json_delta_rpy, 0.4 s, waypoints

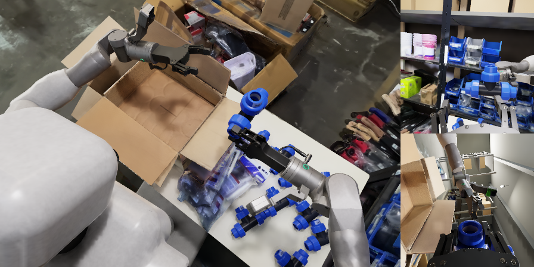R 328 -145 501, 10 100 0, 9 0 100, 38. L 451 24 530, 13 -96 24, -98 -9 19, 72. Camera 108 -176 1058, 30 18 -94, 50 -86 0

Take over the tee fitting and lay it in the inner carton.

{"right": {"position": {"x": 0.0, "y": 0.0, "z": -0.2}, "rotation": {"roll": -0.1, "pitch": 0.0, "yaw": 0.0}, "grip": 0.00}, "left": {"position": {"x": -42.1, "y": -111.3, "z": 8.8}, "rotation": {"roll": 13.9, "pitch": -4.3, "yaw": -12.8}}}
